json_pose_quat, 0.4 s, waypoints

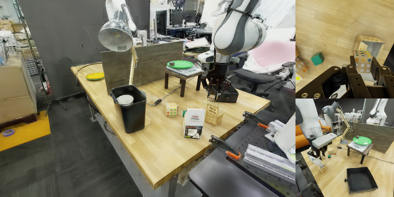R 339 -44 137, -4 0 -100, -98 -20 4, 29. Camera 28 568 479, 70 -51 -50, -59 -80 -2
{"arm": {"position": [0.339, -0.044, 0.137], "rotation": [0.013, 0.776, -0.631, -0.017], "gripper": 0.029}}

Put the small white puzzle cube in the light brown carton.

{"arm": {"position": [0.315, -0.049, 0.131], "rotation": [0.003, 0.802, -0.597, -0.001], "gripper": 0.000}}
